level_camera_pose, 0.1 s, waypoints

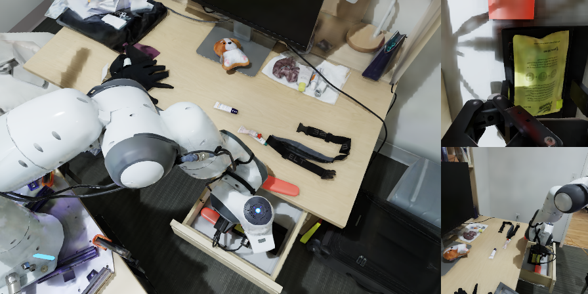R 112 1111 251, 6 99 10, 50 -12 86, 71. Camera 931, 0 89 45, 100 0 0
R528778313506599510550488586071

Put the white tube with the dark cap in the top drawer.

R526760313506599511551488585071
